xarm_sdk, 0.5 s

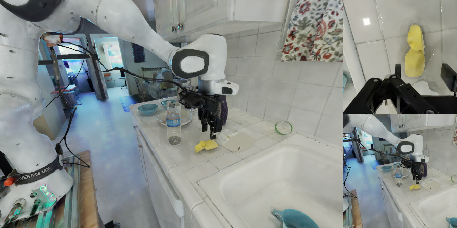R 582 -253 79, 0 0 -100, 26 97 0, 60. Camera 217 -602 376, 46 80 -38, 85 -52 -7
arm.set_servo_cartesian([581.6, -252.9, 78.6, -179.9, 0.1, 164.9])
arm.set_gripper_position(584)

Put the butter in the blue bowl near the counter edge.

arm.set_servo_cartesian([582.9, -251.5, 77.9, -179.9, -0.2, 165.0])
